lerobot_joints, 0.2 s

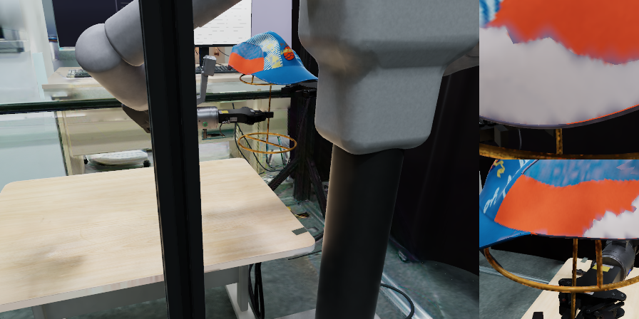R joints 44 40 -73 -72 62 -25 76, 326 4 318, -34 94 0, 94 34 1, 44. L joints -32 52 73 -76 -62 -37 -71, 305 76 266, -13 -99 0, -99 13 0, 4. Camera -570 431 513, 89 -28 -37, -30 -96 1
{"right_j1.pos": 44.2, "right_j2.pos": 40.0, "right_j3.pos": -73.3, "right_j4.pos": -71.8, "right_j5.pos": 61.7, "right_j6.pos": -25.0, "right_j7.pos": 76.2, "right_grip.pos": 62, "left_j1.pos": -31.9, "left_j2.pos": 52.1, "left_j3.pos": 72.6, "left_j4.pos": -75.8, "left_j5.pos": -61.7, "left_j6.pos": -36.6, "left_j7.pos": -71.1, "left_grip.pos": 5}

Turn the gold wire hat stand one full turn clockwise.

{"right_j1.pos": 45.4, "right_j2.pos": 37.7, "right_j3.pos": -73.9, "right_j4.pos": -69.0, "right_j5.pos": 62.2, "right_j6.pos": -24.2, "right_j7.pos": 79.6, "right_grip.pos": 62, "left_j1.pos": -33.1, "left_j2.pos": 51.3, "left_j3.pos": 72.9, "left_j4.pos": -75.2, "left_j5.pos": -62.0, "left_j6.pos": -35.8, "left_j7.pos": -74.5, "left_grip.pos": 0}
